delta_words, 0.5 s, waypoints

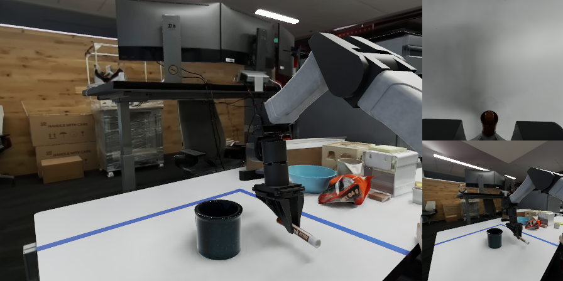R 176 270 526, 6 99 -15, 91 1 41, 14. Camera 311, 0 14 99, 100 2 0

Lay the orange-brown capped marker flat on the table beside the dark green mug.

R down 23 away 5 tipaway 1 close 14
